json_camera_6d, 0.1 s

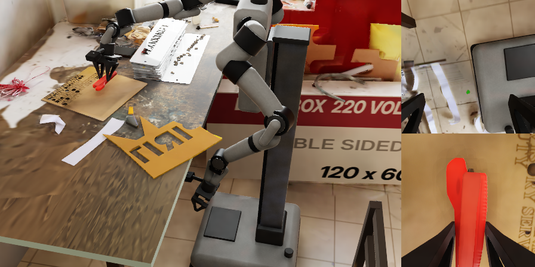R -370 -216 1921, -15 94 30, -91 -25 33, 32. L 3 270 1981, -28 70 66, 39 -55 74, 90. Base. Camera 1037, 0 -80 -60
{"right": {"position": [-0.370, -0.216, 1.921], "rotation": [-0.385, 0.223, -0.895, -0.911, -0.246, 0.331], "gripper": 0.032}, "left": {"position": [0.003, 0.270, 1.981], "rotation": [-0.877, -0.464, 0.122, 0.393, -0.548, 0.738], "gripper": 0.090}, "base": [0.000, 0.000, 0.000]}

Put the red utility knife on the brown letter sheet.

{"right": {"position": [-0.370, -0.201, 1.921], "rotation": [-0.388, 0.222, -0.895, -0.910, -0.245, 0.334], "gripper": 0.000}, "left": {"position": [0.003, 0.270, 1.982], "rotation": [-0.877, -0.465, 0.122, 0.393, -0.547, 0.739], "gripper": 0.090}, "base": [0.000, 0.000, 0.001]}
